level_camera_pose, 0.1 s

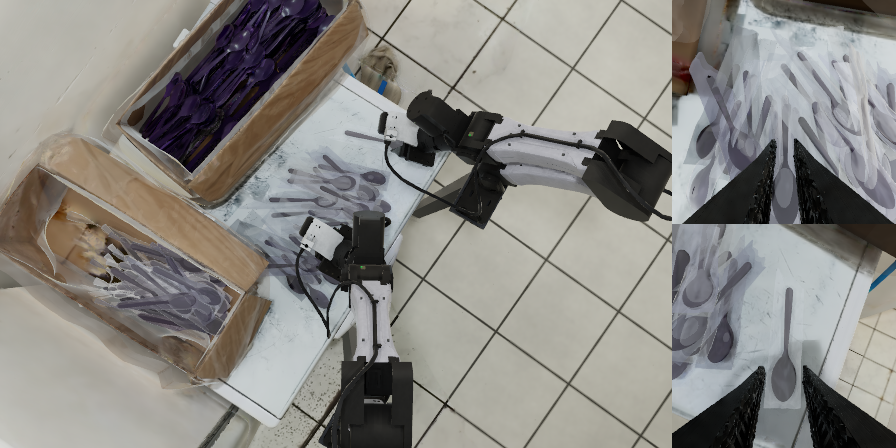R 132 1094 227, -50 86 10, 18 -1 98, 41. L -29 1086 15, -50 82 27, 49 1 87, 21. Camera 1138, 0 100 5, 100 0 0
R533774307450586510518499598041 L493772254450582527549501587021

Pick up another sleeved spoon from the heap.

R524762306467594508532503595041 L493771254450582527549501587019
